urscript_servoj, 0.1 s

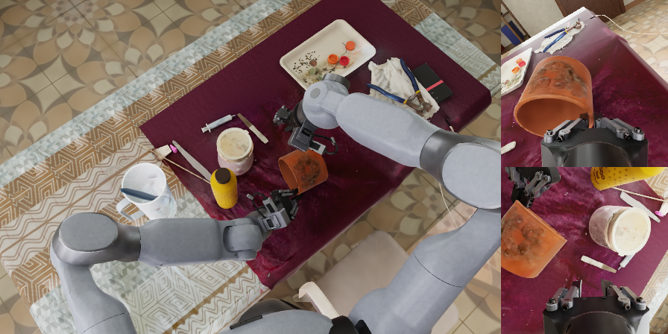R joints -95 -57 46 100 21 15 -33, 555 -247 159, 37 16 -91, 56 75 36, 33. L joints 153 80 -89 -105 -73 16 -30, 402 -262 27, 38 -73 -57, -90 -16 -40, 8. Camera 99 -5 1158, 35 -12 -93, -32 -95 0
servoj([-1.6625, -0.9888, 0.8078, 1.7418, 0.3732, 0.2640, -0.5840]) # right
rq_move(160) # right
servoj([2.6650, 1.4006, -1.5602, -1.8408, -1.2811, 0.2719, -0.5306]) # left
rq_move(232) # left

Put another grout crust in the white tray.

servoj([-1.5643, -0.9829, 0.7573, 1.8806, 0.2116, 0.3610, -0.5886]) # right
rq_move(158) # right
rq_move(255) # left
